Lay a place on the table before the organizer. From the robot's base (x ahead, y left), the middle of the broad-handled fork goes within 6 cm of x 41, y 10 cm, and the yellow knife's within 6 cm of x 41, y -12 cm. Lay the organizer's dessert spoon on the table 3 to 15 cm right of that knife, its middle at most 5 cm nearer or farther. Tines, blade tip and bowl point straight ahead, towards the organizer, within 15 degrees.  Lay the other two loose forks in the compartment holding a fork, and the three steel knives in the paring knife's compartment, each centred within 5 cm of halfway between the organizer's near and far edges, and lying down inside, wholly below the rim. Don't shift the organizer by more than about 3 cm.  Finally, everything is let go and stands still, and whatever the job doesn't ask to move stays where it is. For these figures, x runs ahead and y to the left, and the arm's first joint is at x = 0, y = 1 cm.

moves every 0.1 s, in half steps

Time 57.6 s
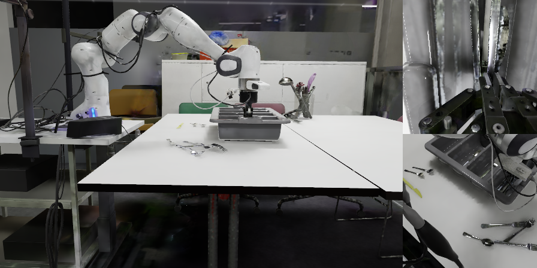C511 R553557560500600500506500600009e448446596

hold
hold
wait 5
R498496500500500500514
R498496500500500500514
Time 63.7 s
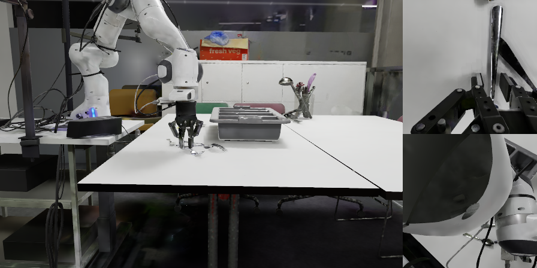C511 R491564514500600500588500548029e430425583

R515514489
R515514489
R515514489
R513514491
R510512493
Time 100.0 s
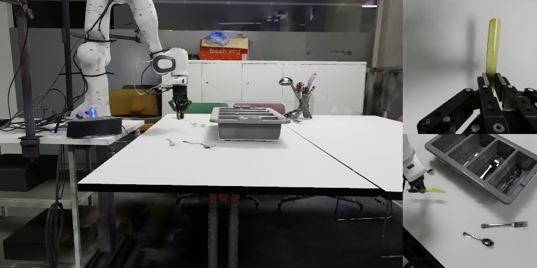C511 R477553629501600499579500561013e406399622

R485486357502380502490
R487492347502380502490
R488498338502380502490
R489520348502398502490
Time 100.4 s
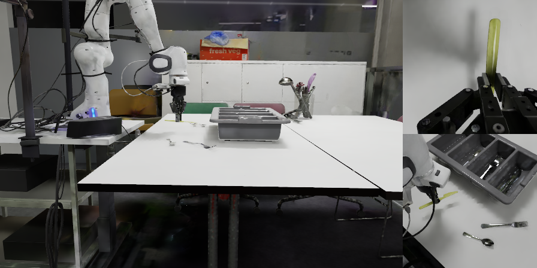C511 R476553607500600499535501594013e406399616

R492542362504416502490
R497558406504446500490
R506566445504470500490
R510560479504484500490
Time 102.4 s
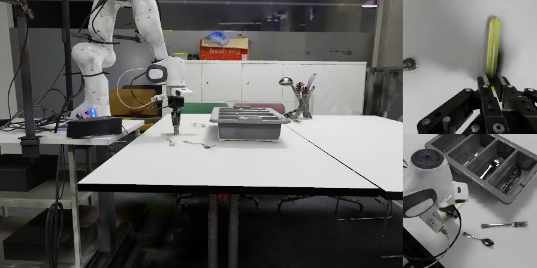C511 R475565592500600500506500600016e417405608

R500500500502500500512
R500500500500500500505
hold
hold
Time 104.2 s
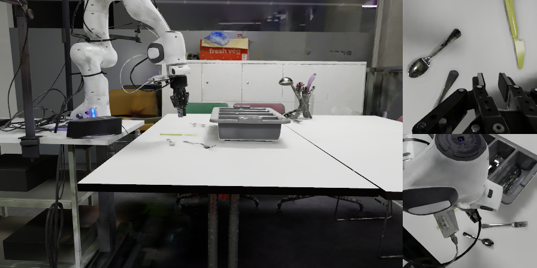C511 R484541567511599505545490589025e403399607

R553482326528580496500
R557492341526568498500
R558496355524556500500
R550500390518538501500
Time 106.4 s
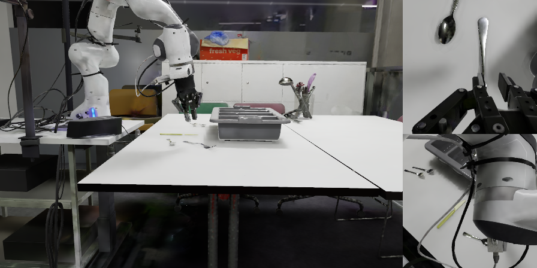C511 R495543536517597516577477560025e416409592

R538618501496496498500
R538622501496494496500
R532598498496494496500
R528574494496494496500
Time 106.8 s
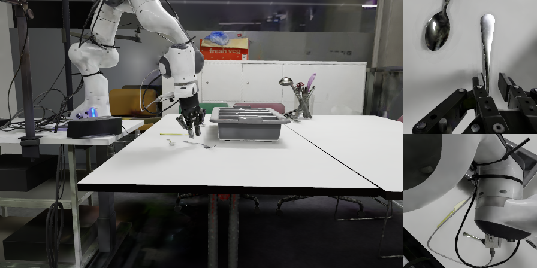C511 R498559538515597516577478560025e424417587

R521548492496496494500
R519530491494496494500
R516520493494496494500
R514514495496496494500
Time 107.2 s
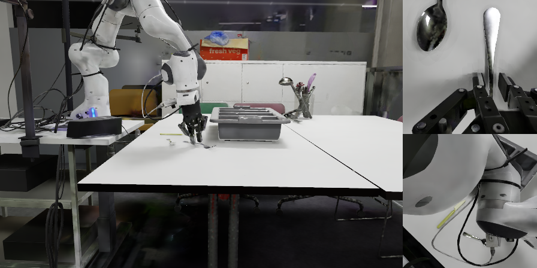C511 R500564538515598516577478560025e427421585

R512510495496496494500
R510506493496496494500
R508504493496496494500
R508502493496496494500
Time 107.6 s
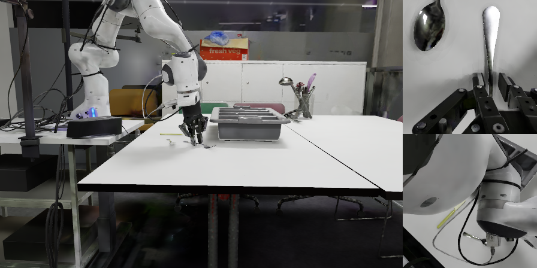C511 R501565538515597516577478560025e428422585

R508502493496496494500
R504502496496496494500
hold
hold
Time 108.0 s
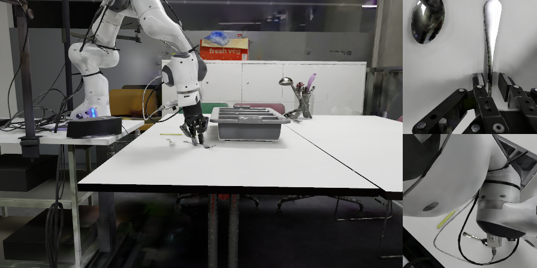C511 R502565537518597515575477562025e428422584

R496500502
R494500504
R494500504
R494500504
R494500504
R494500504
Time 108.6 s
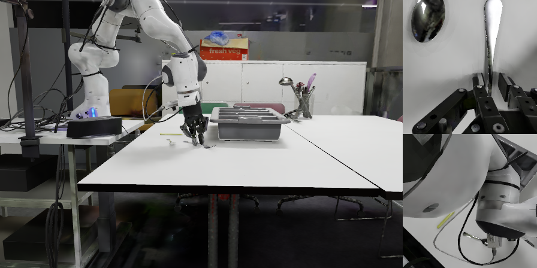C511 R502565537518597514575477562025e428422584

R494500504
R494500504
R494500504
R494500504
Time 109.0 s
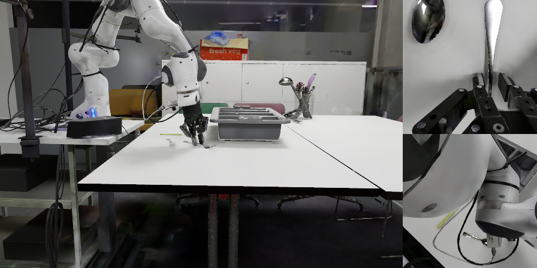C511 R502565537518597514575477562025e427422584

R496500504
R496500502
hold
hold
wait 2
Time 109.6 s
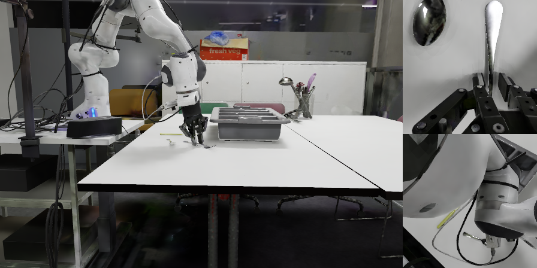C511 R501565537518597514575477562025e427422584

R500500500500500502475
R500500500500500502475
R500500500500500502477
R504498500500500500487
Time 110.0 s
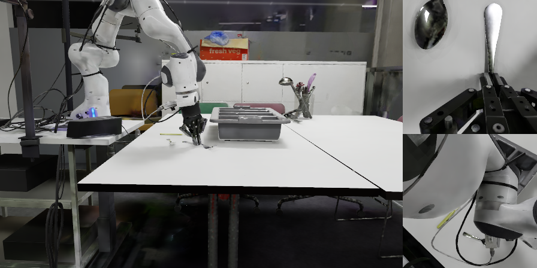C511 R501566538517597514575477562006e427422584

R506496498500500500493
R506496498500500500493
R506496498500500500493
R506496498
R506496498
R506496498
R506498498
R504498496
R502498496
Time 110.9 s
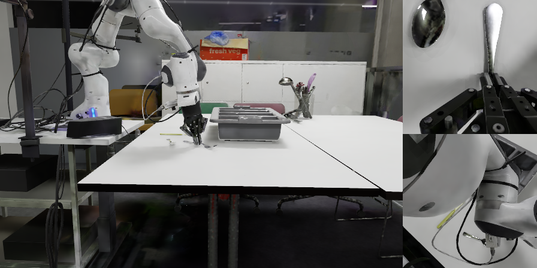C511 R501565538518597515575477562006e427422584

R498484494
R493468492
R481448511500498500494
R470434530500496500494
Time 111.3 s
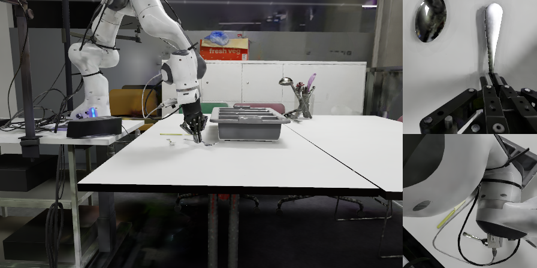C511 R502562537518597515575477562006e426420586

R448432578500486502494
R427438622498478502494
R417452658498468502494
R417462679498460500494
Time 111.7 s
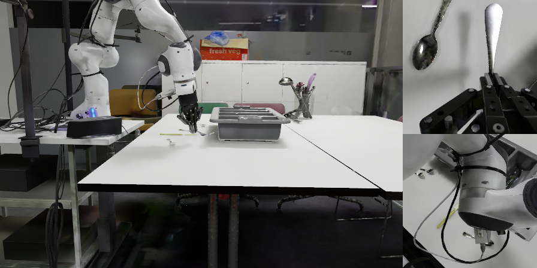C511 R496555552515597519569476568006e420412592

R425472684496454498494
R433478679492452497494
R443484675492450495494
R448488670492448495494
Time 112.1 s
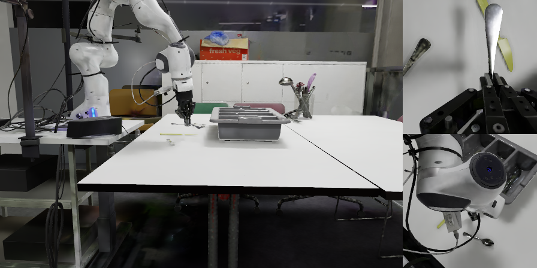C511 R489553580509597523551475582006e413404602

R452490668492448495494
R456490664491448493494
R460490663493450492494
R462490661493452492494
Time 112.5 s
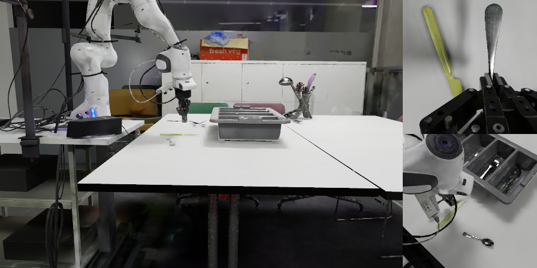C511 R484553607503597525528476593006e410401611

R463496657493458492494
R465500655493462490494
R471522628495472490494
R476544604495482492494
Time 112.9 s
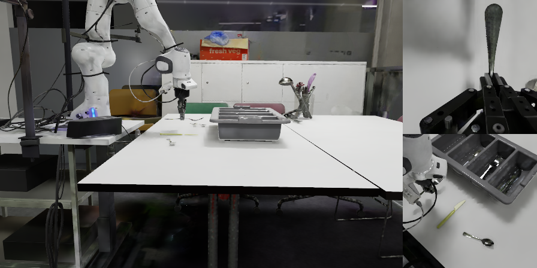C511 R479554632499597524509476597006e410400617

R484554559495492492494
R494564527496498494494
R500558506498502494494
R504550498
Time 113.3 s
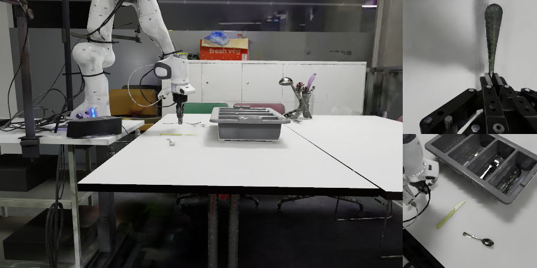C511 R476561637499597523506477597006e415403618

R510534499500502494494
R514522499500500494494
R516510499500500494494
R516506499499500492494
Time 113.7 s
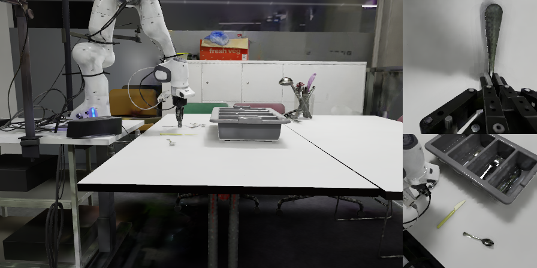C511 R476564638498597523507477597006e418405617

R514504497499500492494
R512504497499500492494
R508504497
R504502498
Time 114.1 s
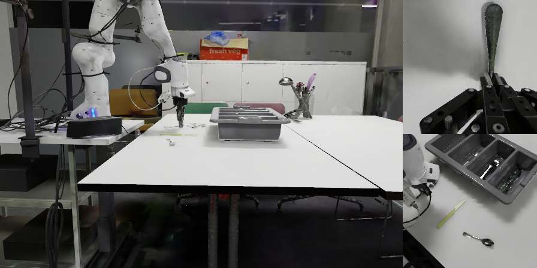C511 R478565638501597523506477597006e419406617

hold
hold
hold
hold
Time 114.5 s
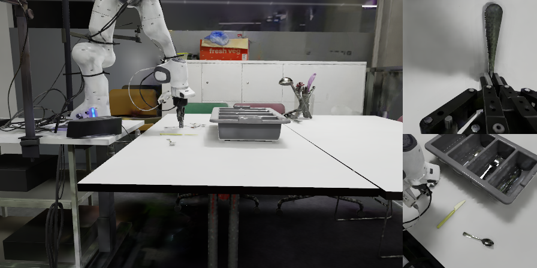C511 R478565637502597523506477597006e419406617

hold
R498500500500500500519
R498500498500500500519
R498500498500500500518
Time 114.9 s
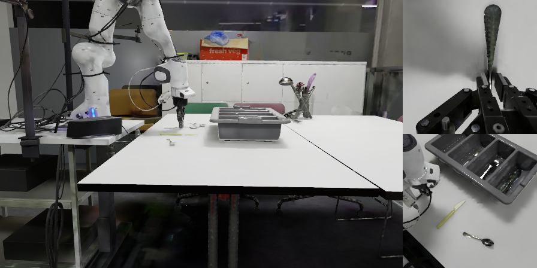C511 R478565637502597523506477597020e419406617

R498500498500500500509
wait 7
R498484496
R499468492
R515434489498500500500
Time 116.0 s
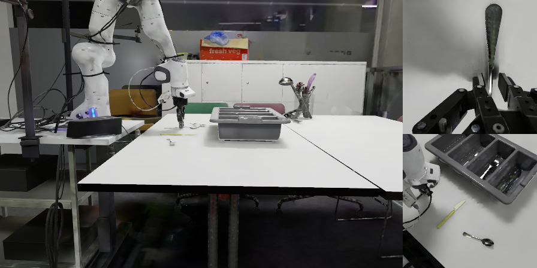C511 R479564637502597523506477597025e418405617

R527404484
R557370482494500504500
R585346482490500505500
R617346481484502505500
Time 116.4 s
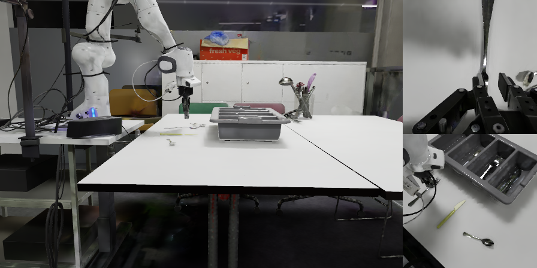C511 R488549634503598521504479598025e410400618

R633356482482502505500
R651392477480504505500
R664424472480504507500
R678466465481506509500
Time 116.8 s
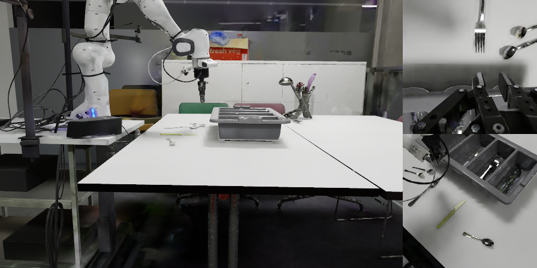C511 R509530631505599513503487599025e409400618

R690500460479506510500
R699524457481506511500
R703538457481504511500
R692538460483504509500
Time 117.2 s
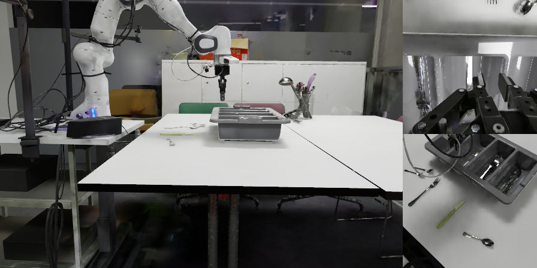C511 R534529626503600507504493600025e425410616

R678534461485504509500
R642528467486506507500
R612522472486506507500
R573516479488506507500
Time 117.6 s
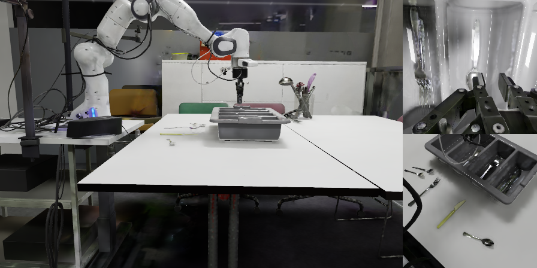C511 R554532623503600505504494600025e439424614

R543510485488504507500
R521506486488504507500
R509504487486504505500
R503502488486504505500
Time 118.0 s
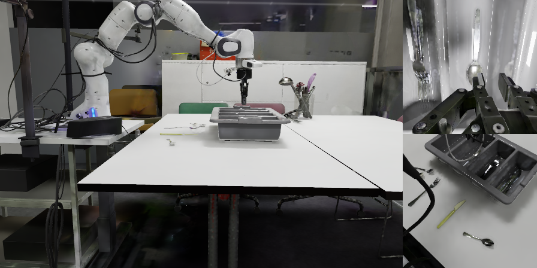C511 R557533623502600505505495600025e443428614

R501504488486504505500
R501504492490504505500
R502504496494502504500
R502504496
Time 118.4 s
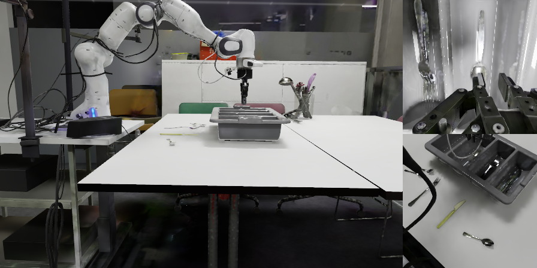C511 R557533622500600500506500600025e443429616

R502502496
hold
hold
hold
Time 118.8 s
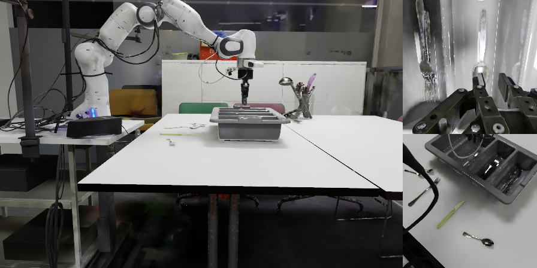C511 R558533621499600500506500600025e444430616

hold
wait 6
R492512503500476500532
R488526503500454500532
R480534501500424500529
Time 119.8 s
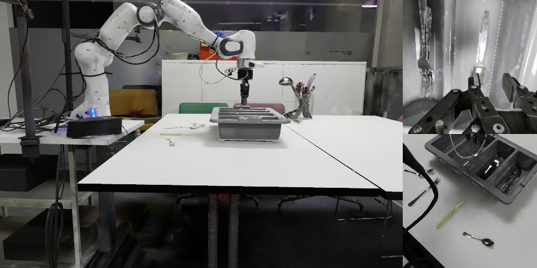C511 R557534622499600499494501600040e444430616

R476538500502402500520
R476540498502392498512
R478540498504388496500
R482544499504406494500
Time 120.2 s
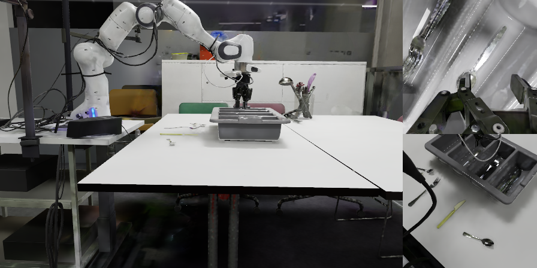C511 R553539622497600499446499584057e444430613

R486548501504422494500
R492556501504450494500
R496564502504470494500
R502572502502484494500
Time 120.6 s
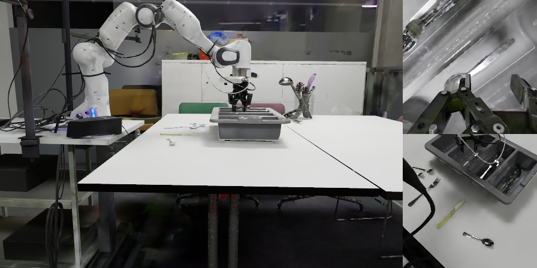C511 R551546622497600499428499569057e444431611

R504576502502490494500
R506574502502494494500
R508570501502494494500
R510558499502496494500
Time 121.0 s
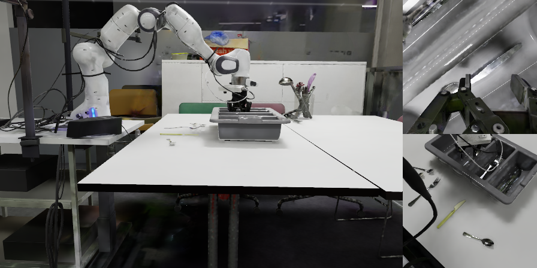C511 R550556622497600499426498567057e447436611

R512550497502496494500
R514540495502498494500
R516534495499498492500
R518528495499498492500
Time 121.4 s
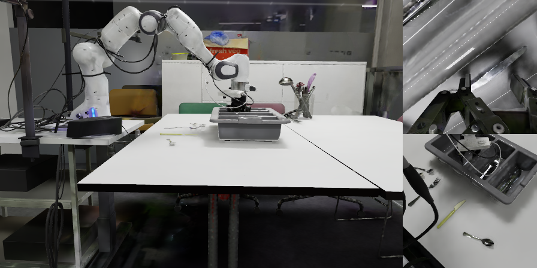C511 R550562622497600500426498567057e448438610

R518526495499498492500
R516520495500498494500
R516514495500498494500
R518510495500498494500
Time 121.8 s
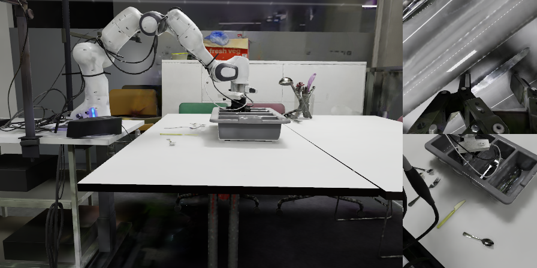C511 R550563622497600500426498567057e449439610

R518508495499498492500
R518508495499498492500
R518508495500498494500
R512508495
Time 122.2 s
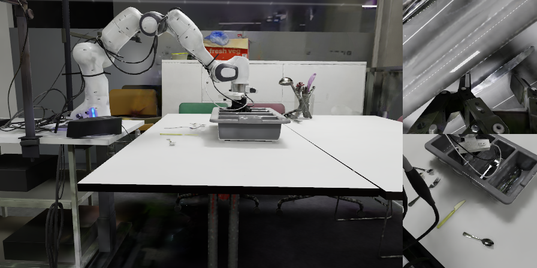C511 R551564622498600500426499567057e449440610

R508508497
R506504500
R504504502
R502504502
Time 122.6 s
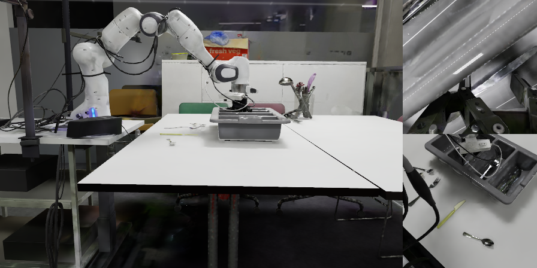C511 R552564622499600500425500567057e449440610

R500504502
R500504502
R498504502
R498504502
R498504502
R498504502
R498504502
R498504502
R498504502500500500460
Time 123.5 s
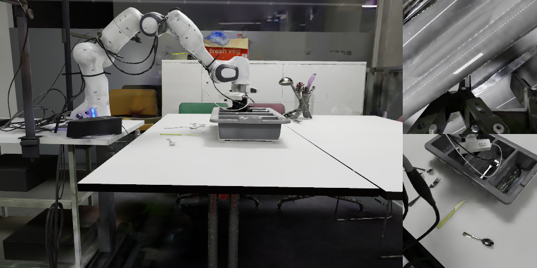C511 R552564622500600499425500566055e449440610

R498504502500500500460
R498504502500500500460
R498504502500500500460
R494498500500500500464
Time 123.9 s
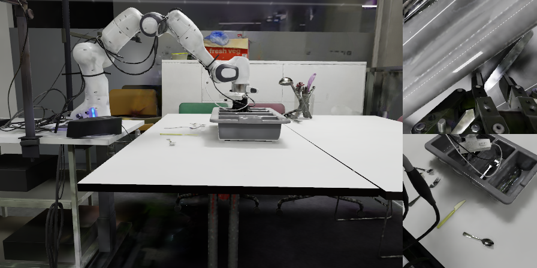C511 R553564622500600499425500566027e449440610

R494498500500500500472
R492498501500500500473
R492498501500500500473
R492500501500500500473
R492500501
R492500501
R492500501
R492500501
R492500501
R492500501
R492500501
R492500501
R492494501500504500490
R492488499498506500490
R492484499498512500490
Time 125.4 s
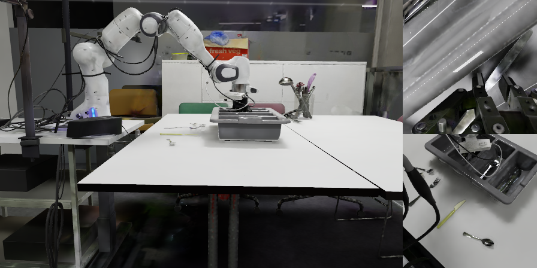C511 R553564622500600499427501568026e449440610

R492482499498516500490
R492478501500520502490
R492476501500524502476
R490474501500526502478
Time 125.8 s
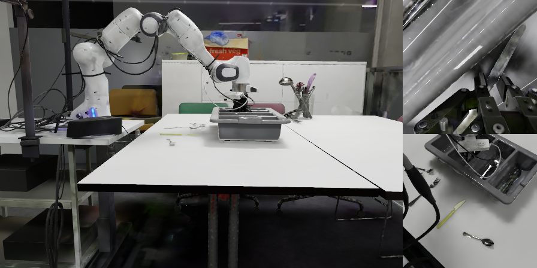C511 R553563622500600499433501574020e449440611

R490472501500528502479
R490468501500530502480
R490466503500532502481
R488464503502536502482
